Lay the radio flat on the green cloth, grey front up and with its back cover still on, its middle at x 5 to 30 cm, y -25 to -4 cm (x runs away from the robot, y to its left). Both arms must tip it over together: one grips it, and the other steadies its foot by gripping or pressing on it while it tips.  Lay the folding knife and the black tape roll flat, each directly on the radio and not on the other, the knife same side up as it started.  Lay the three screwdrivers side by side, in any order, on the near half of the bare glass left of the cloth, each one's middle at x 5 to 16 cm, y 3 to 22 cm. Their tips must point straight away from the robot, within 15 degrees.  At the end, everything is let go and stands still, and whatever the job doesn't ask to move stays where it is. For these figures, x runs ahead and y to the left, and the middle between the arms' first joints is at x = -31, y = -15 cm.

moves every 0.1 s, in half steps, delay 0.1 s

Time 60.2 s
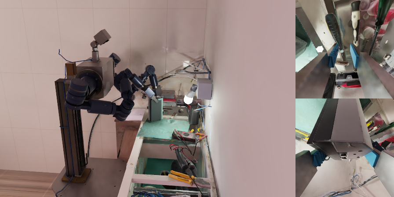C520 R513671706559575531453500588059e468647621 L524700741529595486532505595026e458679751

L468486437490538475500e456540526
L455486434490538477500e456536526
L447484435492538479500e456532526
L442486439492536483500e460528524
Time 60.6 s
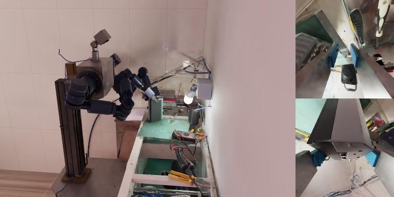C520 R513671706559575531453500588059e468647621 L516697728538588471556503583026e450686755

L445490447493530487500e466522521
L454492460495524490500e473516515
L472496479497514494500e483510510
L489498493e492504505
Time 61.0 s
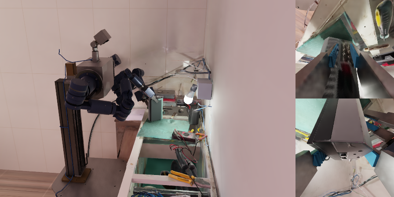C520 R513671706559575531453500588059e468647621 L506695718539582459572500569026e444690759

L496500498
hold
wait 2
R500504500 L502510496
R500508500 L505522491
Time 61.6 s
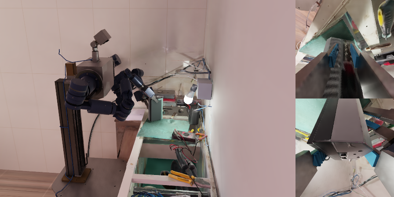C520 R513671706559575531453500588059e468648621 L506695718540582459572500569026e443691760

R500510500 L507526491
R500510498e485526508 L507524493
R502510498e481530510 L505524493
R500512500 L505524491
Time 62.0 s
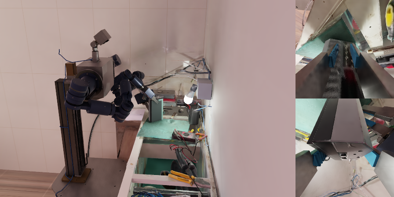C520 R513673705559574531453500588059e467650622 L507700716540582459572500569026e440692761

R500506500 L507514489
L507504485
R503498492509500505490 L505496487
R508496483517500508490 L503490492
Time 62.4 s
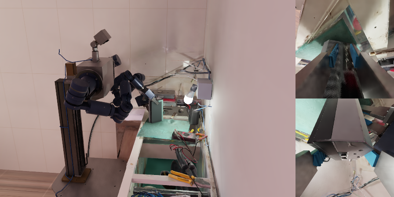C520 R514674705558575531453500588059e466653621 L508703714539583459572500569025e438693761

R512494481519502510490e497532470 L503490494
R512496481519502510490e495532472 L503490492
R510498481519500510490 L503490492
R510498481519500510490 L503490492
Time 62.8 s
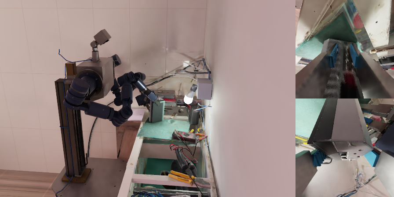C520 R516673700554574541453486587059e466658614 L509701713539583459572500569025e440692759

R510498479519502510490 L503490492
R512500479519502510490 L503490492
R512500479519500510490 L503490492
R512500479517500510490 L505492491
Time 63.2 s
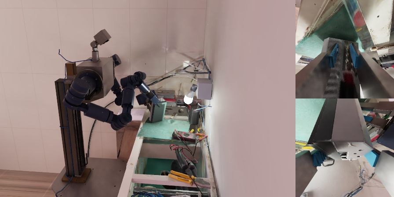C520 R519673695549571551455471584059e465664607 L510699711539583459572500569025e442691758

R512504479517502510490 L505492489
R510504479519502510490 L505492489
R510504479519500510490 L503494492
R510504479519500510490 L503494492
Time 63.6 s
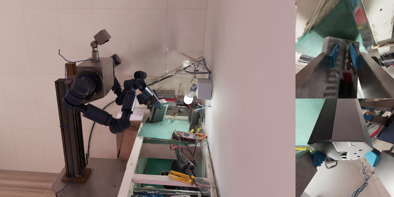C520 R522674690543566561458455579059e462669599 L511697709539582459573500569025e444689756

R510506479519502510490 L505494489
R512508481519502510490 L505494489
R512508481517500510490 L505494489
R510508479517500512490 L505494489
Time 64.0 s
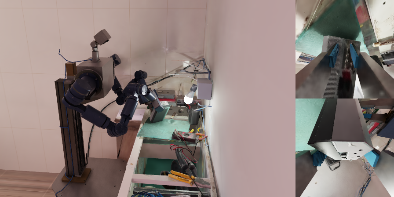C520 R524676686540561568461444573059e459674594 L512696707539583459573500569025e445688755

R510508479519502512490 L505494487
R510510481519502510490 L505496489
R508512481519500510490 L505496489
R508512481519500510490 L507496487
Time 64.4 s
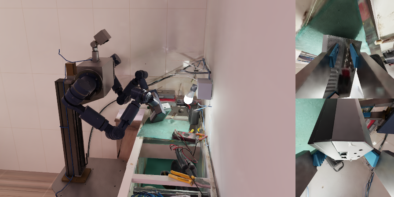C520 R527678681535555576465432565059e455678589 L513695705539583459573500569025e447687753

R510512483519502512490 L507496489
R510512483519502512490 L505498489
R508514483517500510490 L505498487
R506514483517500510490 L505498489
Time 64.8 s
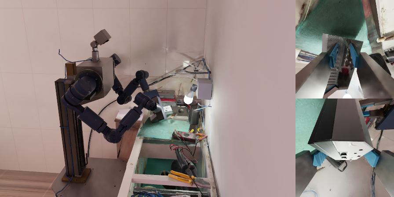C520 R529682676531545583471421554059e452681585 L515695702539583459573500569025e448686752

R503506492511500507490 L503498494e511500507
R503506494511500507490 L503498494e511500509
R505510489513500509490 L503498494
R505510489513502509490 L503498494
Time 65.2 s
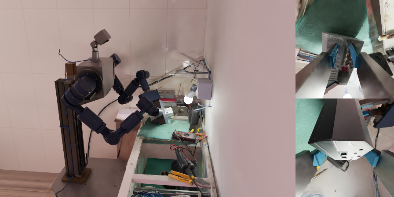C520 R530684674529540587474416548059e450683584 L515694701539582459573500569025e449686752

R505508491511502507490 L503498494
R503508494511500507490 L503498494
R503508494511500505490 L501498494
R501506494509500507490 L502500496
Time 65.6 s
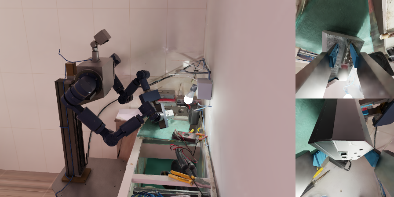C520 R531686672528535590478412541059e448684583 L516694700539582459573500569025e450685752

R502504496509500507490 L502500496
R502506496509500505490 L502500496
R502506496507500505490 L502500496e509502509
R502504498507500505490 L502500496e511502511
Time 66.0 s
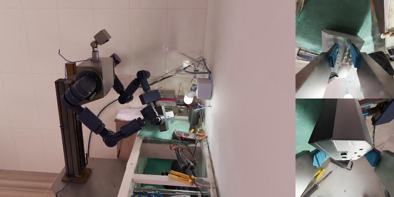C520 R532688671527531591481409536059e447685583 L516694699539582459573500569025e450685751

R502502498506500503490
R502502498506500503490 L502500498
R500500500504500504490 L500500496
R500500500504502504490 L500500496
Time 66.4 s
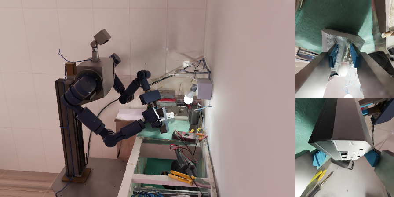C520 R532689670526528592482407533059e447685583 L517694698539582459573500569025e452685752

R500502498504502504490
R500502498504500504490 L502500498
R500500500504500504490
R500500500504500504490
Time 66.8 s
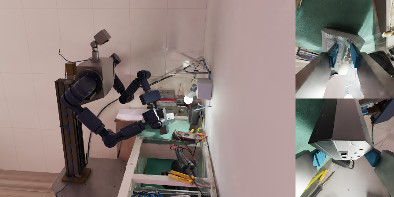C520 R533690670526526593483407531059e446685583 L517694698539582459573500569025e452685752

R500502500504500504490 L500500498
R500502500504500504490
R500500498504500504490 L500500496
R500500498504500504490
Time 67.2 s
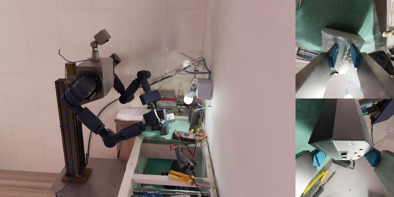C520 R533691669526525593484406529059e446685583 L517694698539582459573500569025e452685752

R500500500504500504490 L502500498e509502509
R500502500504500504490 Le509502509
R500500500504500504490 L502500498
hold
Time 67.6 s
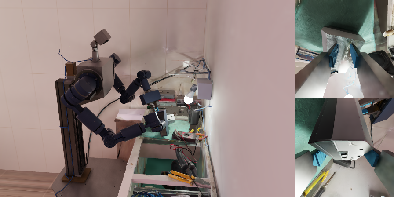C520 R533692669526523594485405527059e446686584 L517694697539582459573500569025e453685753

hold
hold
hold
R500506502496500498533 L500500498
R498514502492500497533 L502502496
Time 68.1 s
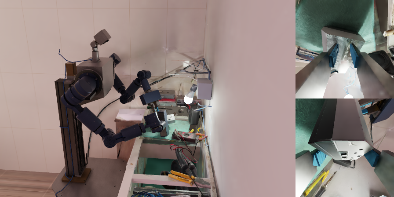C520 R533691669526523594486405527064e446686584 L518694697539582459573500569025e453685753

R498516502487500493523 L503502494
R500518502487500491500 L503502492
R498520502487500493500 L503502494
R498520502487500493500 L502502496
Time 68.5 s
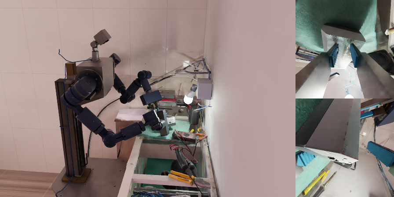C520 R533694670527529592482408534092e446686584 L518694696539582459573500569025e453684752

R500518500487500491500 L502502496
R498518500487500493500
R499512488492500497500 L502500498
R500504476 L502502496
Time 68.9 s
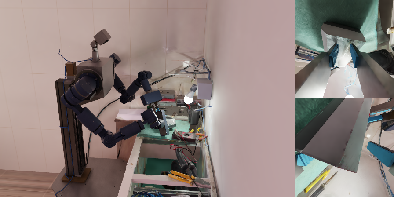C520 R533697670528536589478412542092e445686583 L519694695539582458573500568025e453684752

R501500472 L502502496
R501500472 L502500498
R499502472 L502502496e507502507
R501502472 L502502496e507502507
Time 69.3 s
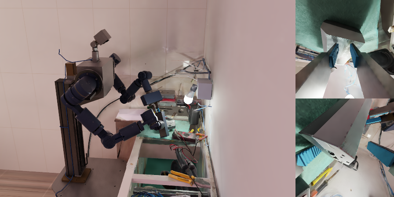C520 R532698665528536589478412543092e445686580 L520694694540582458573500569025e454684752

R501500472 L502502496
R501500472 L501504494
R500492480 L502492496
R497482490 L502478500
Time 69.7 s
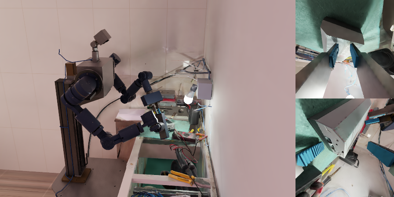C520 R532697659528536589478412543092e444686577 L520694693540582458573500569025e455683752

R497478492 L500476500
R499478492 L500474498
R499478492 L500474500
R499478492 L500474500
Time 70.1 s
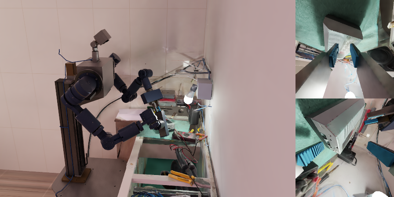C520 R531692658528536589478412542092e445685576 L520690693539582458573500568025e458681751

R499478492 L500474500
R497476492 L500474500e524488504
R497476492 L500476500e524486504
R499478490 L502474500
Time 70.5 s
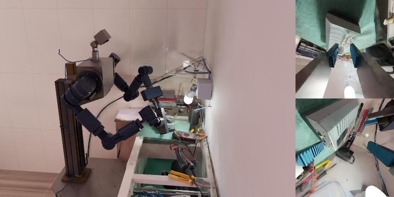C520 R531686656528536589478412542092e446684575 L520683693540582459573500569025e462678750

R499488494 L500484498
L500496498
hold
hold
